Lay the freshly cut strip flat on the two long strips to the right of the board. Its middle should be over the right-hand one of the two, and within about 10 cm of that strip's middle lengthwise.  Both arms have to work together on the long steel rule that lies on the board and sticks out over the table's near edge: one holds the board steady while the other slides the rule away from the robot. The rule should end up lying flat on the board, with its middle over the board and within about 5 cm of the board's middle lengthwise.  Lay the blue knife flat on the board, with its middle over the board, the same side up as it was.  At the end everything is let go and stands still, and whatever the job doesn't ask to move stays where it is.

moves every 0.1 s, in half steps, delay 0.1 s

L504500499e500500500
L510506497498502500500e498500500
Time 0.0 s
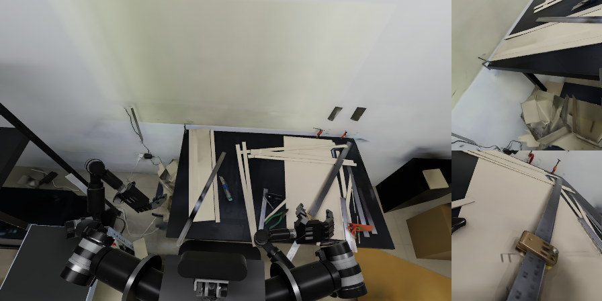C558 R610803350502563577415460535114e589800266 L388802381505537593594529483114e348779325

L522506497498506498500e500498502
L534506495497508496500e500498502
L545508492497510494500e500496502
L555508488497510494500e501496504
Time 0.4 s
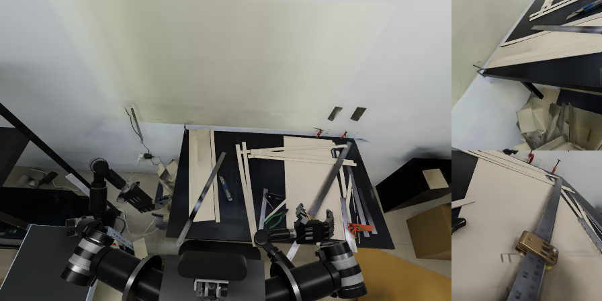C558 R610803350502563577415460535114e589800266 L395802381511537592594525479114e348779326

L562508483495512493500e499494506
L570510478493514491500e499490508
L574512469493514493500e499490508
L576512463491512491500e497490508
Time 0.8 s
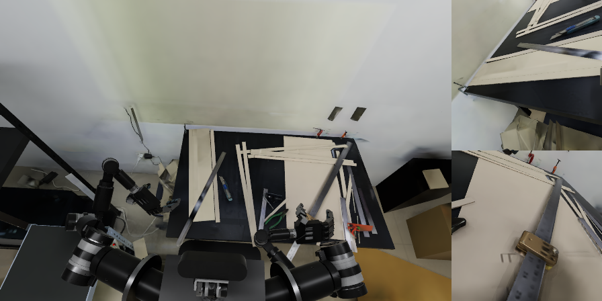C558 R610803350502563577415460535114e589800266 L410803377522539589594518469114e349777328

L575512457489512491500e497488508
L572514449487512492500e497486510
L569514442483512492500e495484509
L563518433481510493500e493482509
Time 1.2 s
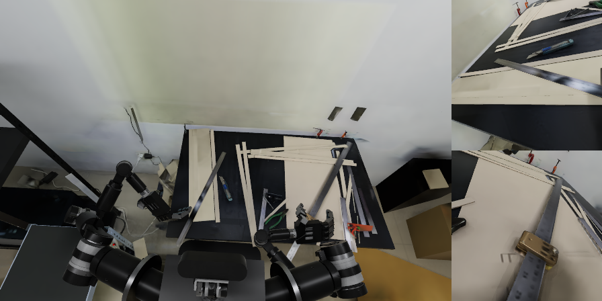C558 R610803350502563577415460535114e589800266 L429805366535546582591506458114e348774330

L555518430481508495500e491482507
L548518429479506497500e491480509
L540520426478506499500e491480509
L530522425476504501500e489480508
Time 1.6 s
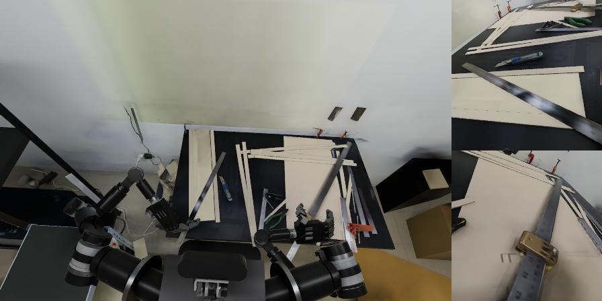C558 R610803350502563577415460535114e589800266 L439807353540555573589497454114e346770332

L521526422476502503500e487480506
L513528421477500505500e486480504
L504526429477498507500e486480504
L499524436479496509500e487480506
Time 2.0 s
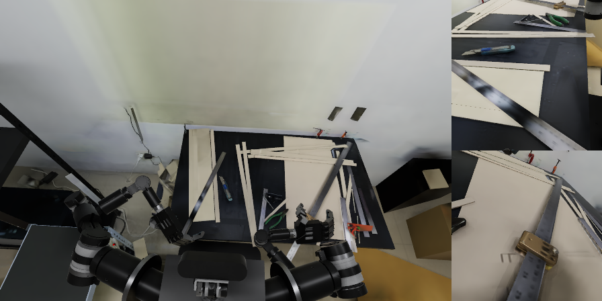C558 R610803350502563577415460535114e589800266 L445811337540568562588490455114e344766334

L494526440481496511500e486480504
L488526445481496511500e488482504
L485524450483496510500e488484504
L486522458485496510500e490484501
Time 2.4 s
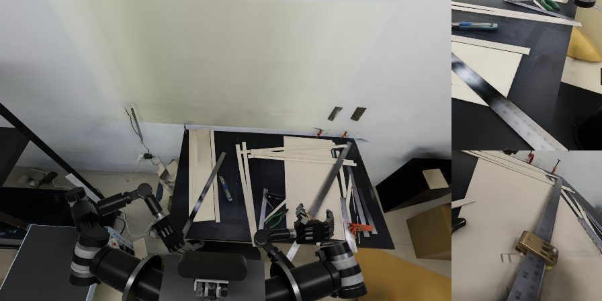C558 R610803350502563577415460535114e589800266 L444816324533578553591490459114e342762335

L485520464487496510500e492488501
L486516472491496509500e492490499
L487512480495498507500e492492499
L490510487e494494499
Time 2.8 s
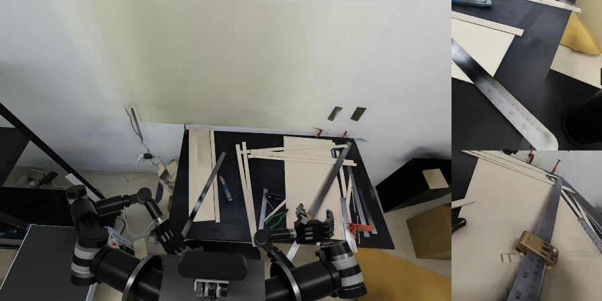C558 R610803350502563577415460535114e589800266 L442819318526584547593493463114e341759336

L493508491e496498499
L495504495
L495504497
L495506497
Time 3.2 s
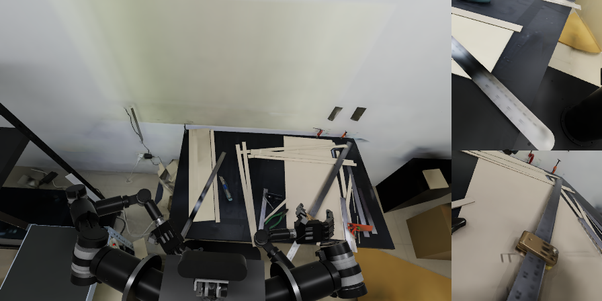C558 R610803350502563577415460535114e589800266 L441819317525585547593493463114e340759336

L495506495
L493504495
L496502499
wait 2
R499498504e500500500
R492494513502496498500e499500504
R482490529504490497500e497500507
R474484542503484495500e493500509
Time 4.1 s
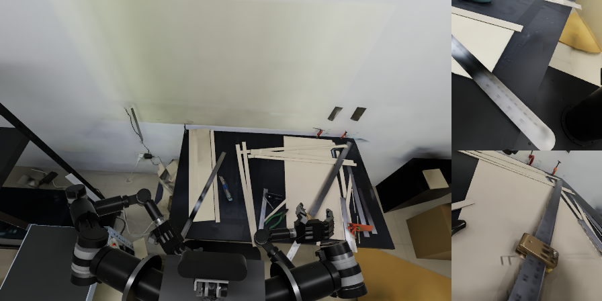C558 R609802353500563578414460532114e588800267 L441819317525585547593493463114e340759336

R463476554505480495500e492500513
R453470565507478493500e486500518
R442466575507474491500e485498522
R429460581507468489500e485498524
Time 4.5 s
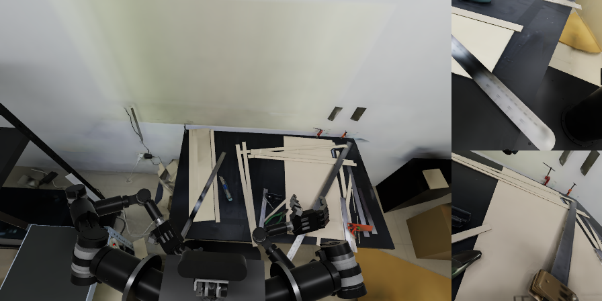C558 R599796367490560580408464515114e586799270 L441819317525585547593493463114e340759336

R417456584508466487500e483498525
R403452586508464487500e480496529
R389448588508460485500e480496531
R379448584507458481500e480494533
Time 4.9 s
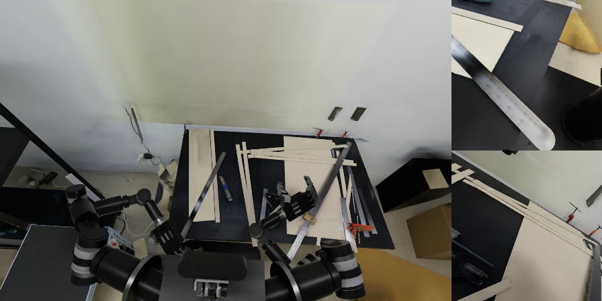C558 R581787383476557578404472491114e582799275 L441819317525585547593493463114e340759336

R366448580505456479500e478492533
R355450573505454479500e477492536
R347454564505454475500e477490538
R340460555504454471500e477488538
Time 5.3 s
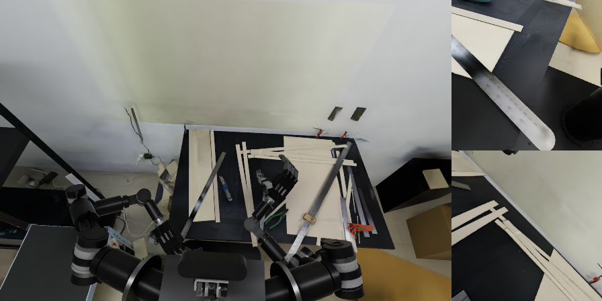C558 R552777400460559570410488458114e578797283 L441820317525585547593493463114e340759336

R335468546502452471500e475486538
R333478534500452470500e477484538
R335488521499454466500e475482540
R340500512497456464500e475482538
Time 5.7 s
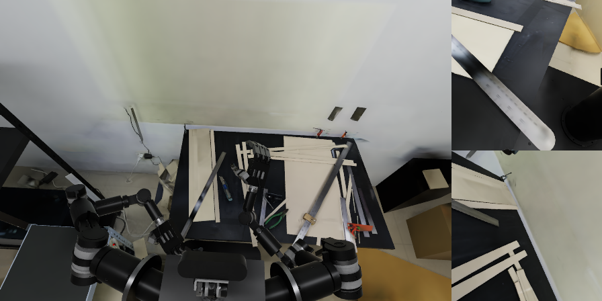C558 R516771409452569554430507429114e573794291 L441820317525585547593493463114e340759336

R347512503495458462500e475480538
R358524494495460462500e477478538
R371536488494462460500e479478535
R385544486492464459500e479476535
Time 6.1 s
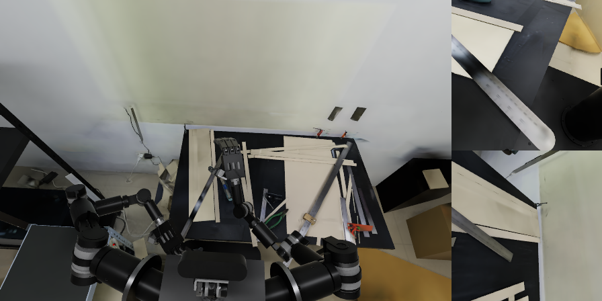C558 R484775409460584537459520411114e568790299 L441820317525585547593493463114e340759336

R402552481490468459500e478476533
R420558477490470459500e480476531
R434562477490472459500e482476531
R453566478490476459500e482476529
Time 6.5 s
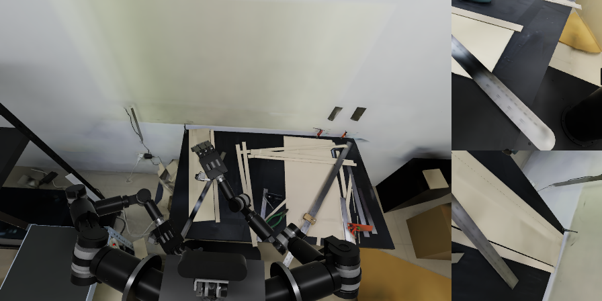C558 R464787405480595523488521403114e563785306 L441820317525585547593493463114e340759336

R467564480490480461500e484476527
R481560482491484463500e483476525
R492556483489486465500e485478520
R500550486489488467500e487478520
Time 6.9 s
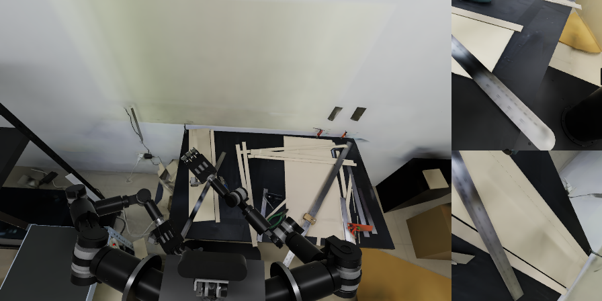C558 R457801401506599514508514401114e560780311 L441820317525585547593493463114e340759336

R509546491492490469500e489480520
R513540490492492473500e490482516
R515532492493494477500e492486513
R515526494495496480500e493488511
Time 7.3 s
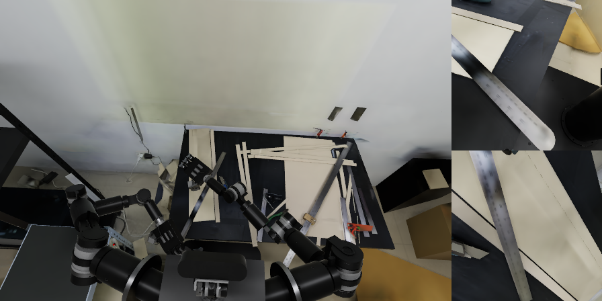C558 R459811398526596508517504402114e558776315 L441820317525585547593493463114e340759336

R514520496496496484500e495490509
R512514498496498488500e495492507
R506506499497500494500e498496502
Re500500500
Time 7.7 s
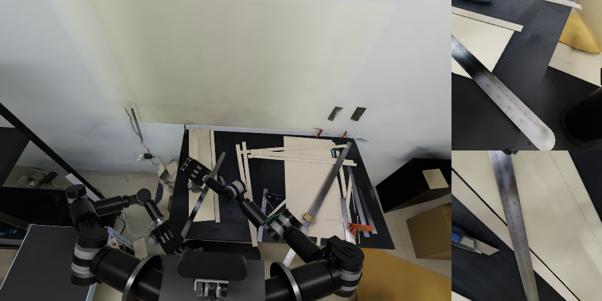C558 R462815397536593506519499402114e557774317 L441820317525585547593493463114e340759336

hold
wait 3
R500504500502500500495 L500504500498498500492
R500508500500500500495 L500508500498498500492
R502518502500500500466 L502516502500500500460
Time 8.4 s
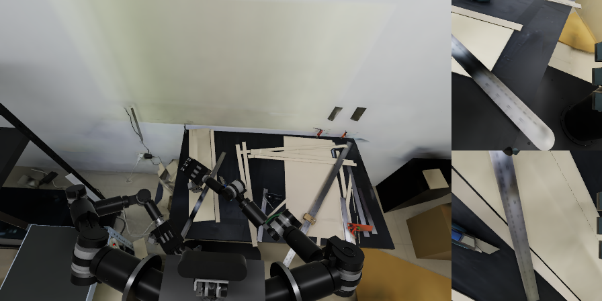C558 R462815398537593506519499402109e556774317 L441820317524585546593493464106e340759336

R503526504500500500464 L502522502500500500460
R503528504500500500505 L502524502500498502493
R501526504 L502524500498498502484
R501526506 L502526502498500500505
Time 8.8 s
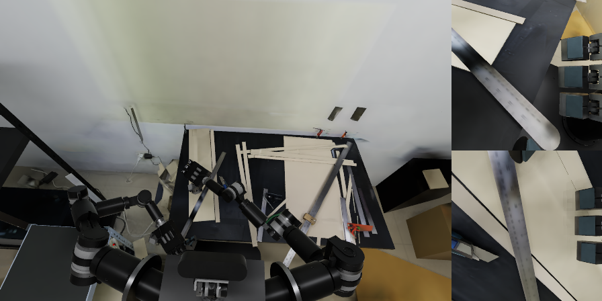C558 R462821397537593506520499402074e557774317 L441825318523586546593494465049e341760335

R501516504 L502516500
R500508502 L500512498500500500496
R500512500 L500514500500500500495
R498512500 L500516500
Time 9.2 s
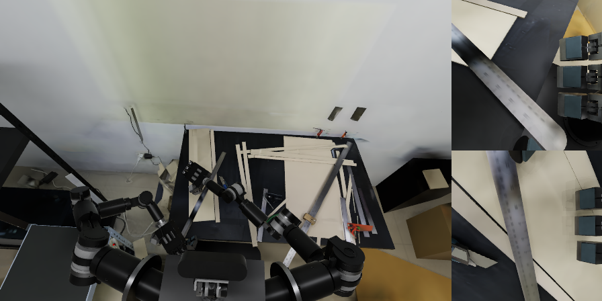C558 R462824398537593506520499402074e557773319 L441828318523586546593494465045e342762335

R500512500 L500516500
R500510500 L500514500
R500510500 L500510498
R500508500 L500506498500500500495
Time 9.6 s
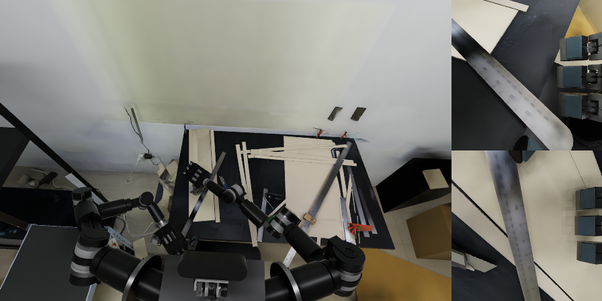C558 R462827398537593507520499402074e558773319 L441831318523586546594494465045e343763334

R500506500 L500502500500500500495
L500500500500500500492
L500500500500500500490
hold
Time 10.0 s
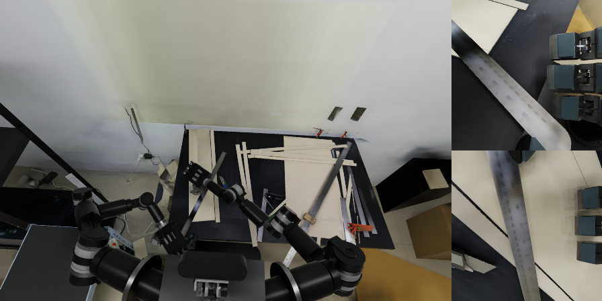C558 R462827399536593507519499402074e558773320 L441832318523586546593494465029e343764334

hold
hold
hold
L500500500500500500493
L500500500500500500493
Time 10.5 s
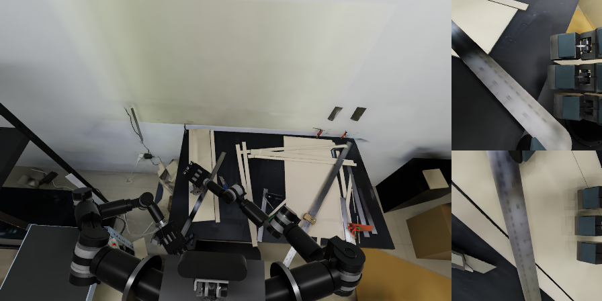C558 R462827399536593507519499402074e558773320 L441832318523586546593493465024e343764334

L506500501500498500500
L514500500500494500500
L520500499500492500500
L526500498500492500500
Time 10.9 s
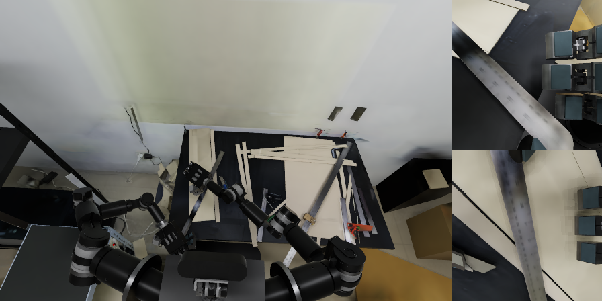C558 R462827399537593507519499402074e558773320 L443832318522586546594494467020e344764334

L528500498500490500500
L528500498500490500500
L528502500502490500500
L528502500502490500500
